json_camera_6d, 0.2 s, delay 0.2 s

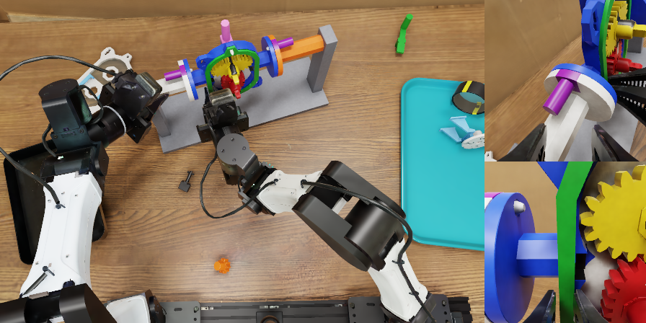R -65 -143 835, -31 -90 31, 95 -30 8, 14. L -160 -129 754, 56 -58 60, 70 71 3, 31. Camera 908, -2 -33 -94
{"right": {"position": [-0.065, -0.143, 0.835], "rotation": [-0.019, -0.324, -0.946, 0.951, -0.299, 0.083], "gripper": 0.014}, "left": {"position": [-0.160, -0.129, 0.754], "rotation": [0.443, -0.405, -0.800, 0.703, 0.710, 0.030], "gripper": 0.031}}

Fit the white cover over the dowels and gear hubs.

{"right": {"position": [-0.065, -0.138, 0.834], "rotation": [-0.028, -0.324, -0.946, 0.948, -0.309, 0.078], "gripper": 0.031}, "left": {"position": [-0.226, -0.170, 0.752], "rotation": [0.247, -0.745, -0.619, 0.894, 0.422, -0.150], "gripper": 0.048}}
